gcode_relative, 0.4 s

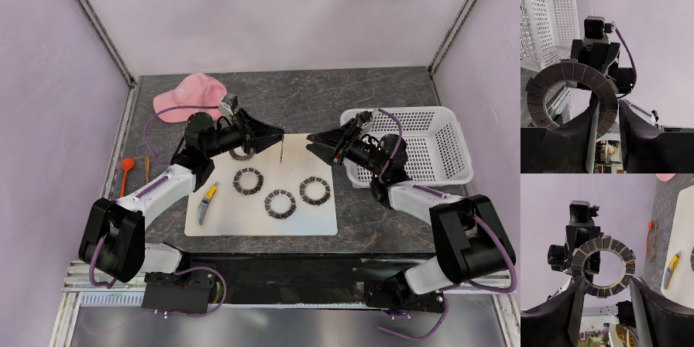R 325 -38 235, 49 87 3, 9 -1 -100, 47. L 314 53 277, 51 -86 -5, 0 -6 100, 19. Camera -133 5 945, 44 10 -89, 11 -99 -6

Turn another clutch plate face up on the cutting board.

T1 G91 G1 X0.0 Y-0.1 Z-0.5 A-0.1 B-0.2 C0.0 S47.6
T2 G91 G1 X-5.6 Y-25.6 Z-5.7 A0.7 B0.7 C-2.9 S0.0
